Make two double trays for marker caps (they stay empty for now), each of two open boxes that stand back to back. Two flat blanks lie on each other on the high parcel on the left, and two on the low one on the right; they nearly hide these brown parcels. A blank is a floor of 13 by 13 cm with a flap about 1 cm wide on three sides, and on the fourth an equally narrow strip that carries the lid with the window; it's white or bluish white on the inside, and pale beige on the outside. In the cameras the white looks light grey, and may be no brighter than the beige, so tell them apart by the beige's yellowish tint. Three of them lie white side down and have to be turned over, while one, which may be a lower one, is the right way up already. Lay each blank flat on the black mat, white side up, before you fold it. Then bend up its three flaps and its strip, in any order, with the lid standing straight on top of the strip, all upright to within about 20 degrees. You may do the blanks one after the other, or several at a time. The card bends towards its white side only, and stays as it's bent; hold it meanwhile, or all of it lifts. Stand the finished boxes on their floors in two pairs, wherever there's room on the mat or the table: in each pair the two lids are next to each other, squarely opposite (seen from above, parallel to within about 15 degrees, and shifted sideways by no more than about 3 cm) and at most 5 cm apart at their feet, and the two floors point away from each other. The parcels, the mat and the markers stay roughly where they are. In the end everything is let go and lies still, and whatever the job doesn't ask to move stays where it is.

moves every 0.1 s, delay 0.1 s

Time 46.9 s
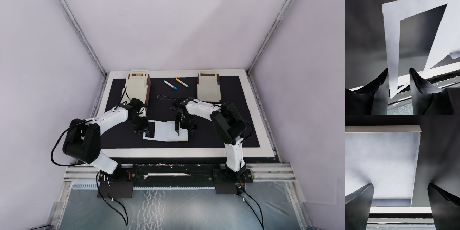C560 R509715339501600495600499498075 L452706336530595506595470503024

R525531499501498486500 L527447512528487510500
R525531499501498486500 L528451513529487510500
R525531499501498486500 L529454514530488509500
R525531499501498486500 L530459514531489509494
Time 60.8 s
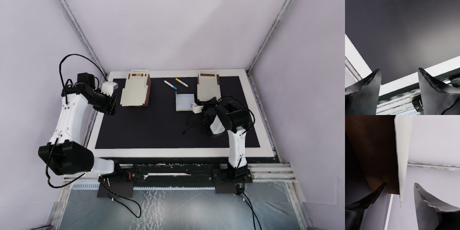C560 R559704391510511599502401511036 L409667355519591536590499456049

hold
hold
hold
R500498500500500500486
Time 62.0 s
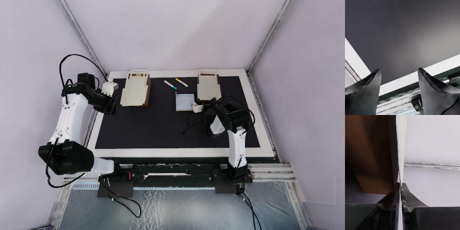C560 R559701392510506599500400506002 L410667354520591535590497456049

R500455491510500501500
R500464490508500501499
R500477491505500501499
R501488493
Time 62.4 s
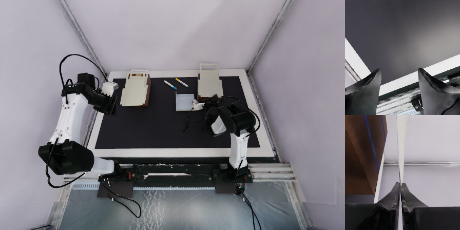C560 R559692392510499600501400499002 L410667354520591535590497456049

R501494494
R501494494
R501493494
R501492495
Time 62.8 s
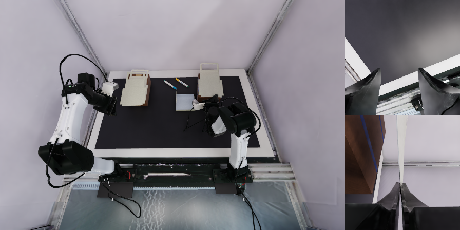C560 R559692391510499600500400499002 L410667354520591535590497456049

R500491497
R499494499
hold
R499502499
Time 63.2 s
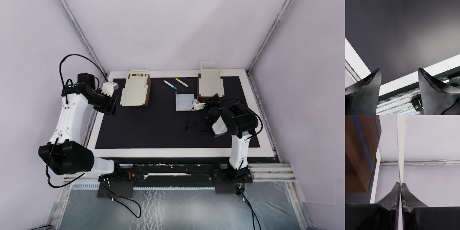C560 R559689390510497599501400497002 L410667354520591535590497456049

hold
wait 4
R498501498499498505499
R497500497498496511499
R494491491498493521499
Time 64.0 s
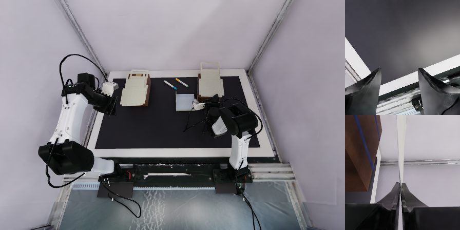C560 R559690390510497599502400497002 L409667354520591535590497456049

R492481487498490530499
R489471480496486540499
R486470476493483546499
R483476472488480550499
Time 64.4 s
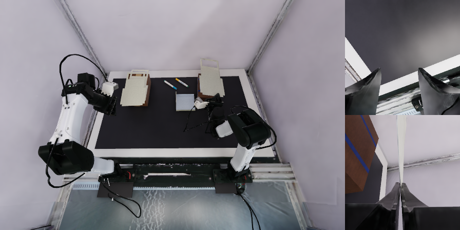C560 R558682385505495600523403494002 L409667354520591535590497456049

R482486470483478551499
R480500468477474550499
R477509467473471549499
R475512466472468549499
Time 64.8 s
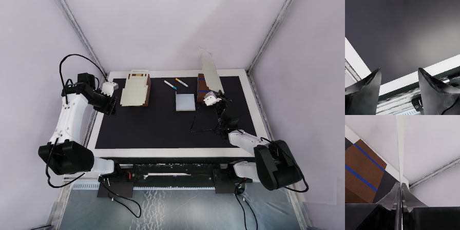C560 R554660375486490598569428502002 L409667354520591535590497456049

R474510465472466549499
R474505464472465548499
R475500463473465547499
R476500462472466545499
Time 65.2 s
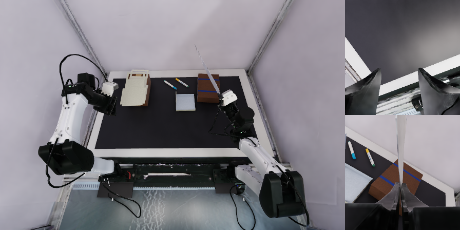C560 R550653365463490592588465531002 L409667354520591535590497456049

R477500462471467544499
R477508464466468540499
R477514465462468536499
R475520466458468530499
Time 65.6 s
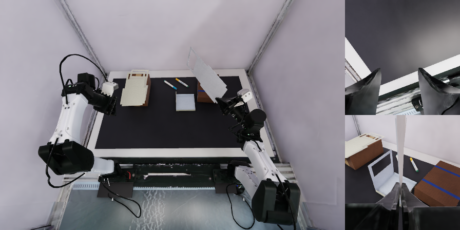C560 R547650355444489582582509557002 L409667354520591535590497456049

R474524467455468526499
R473524469453468523499
R474520471452468520499
R476515473453468519499
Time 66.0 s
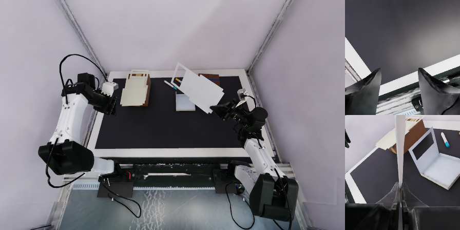C560 R540654346424499565557548567002 L409667354520591535590497456049

R476512473454468518499
R476515474455469517499
R475515474456470516499
R475522478460473513499
